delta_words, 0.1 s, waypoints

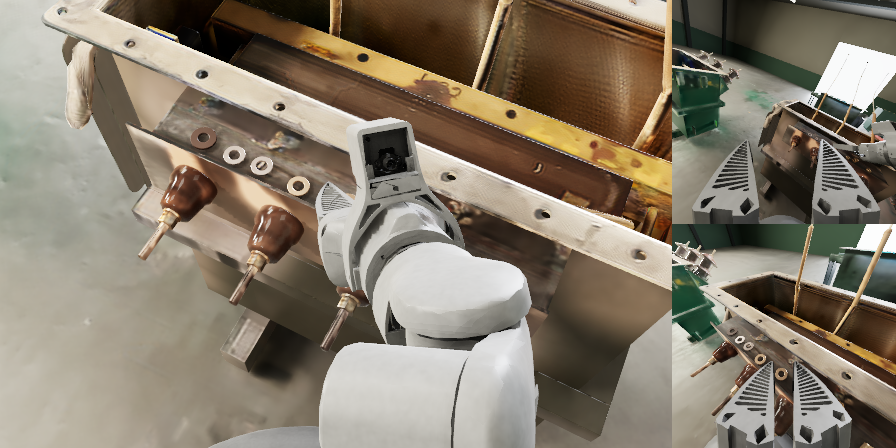R 17 588 351, -15 70 70, 98 -1 22, 33. L -289 457 135, 9 37 92, 95 -32 4, 119. Camera 1433, 0 88 47, 100 0 0

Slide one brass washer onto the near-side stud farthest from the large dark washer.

R left 3 down 8 near 1 tipaway 0 close 1 L close 1
